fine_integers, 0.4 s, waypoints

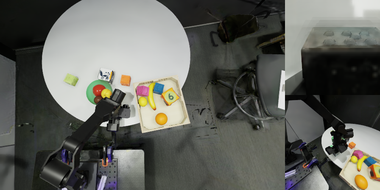R 321 -156 66, -1 0 -100, -100 6 1, 43. Camera 262 -305 870, 21 0 -98, 0 -100 0
32085,-15612,6560,21522,-22770,-190,4324

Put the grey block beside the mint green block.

32072,-15487,4283,21554,-22722,-208,0
